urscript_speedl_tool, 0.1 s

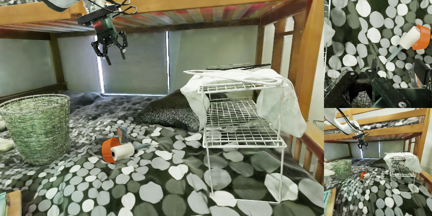R -182 42 829, 29 95 -10, -96 29 1, 60. Camera 492, -1 29 96, 100 5 0

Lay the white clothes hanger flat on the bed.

speedl(in_tool([0.010, -0.113, 0.029, 0.06, -0.11, -0.18]), a=5)
rq_move(100)
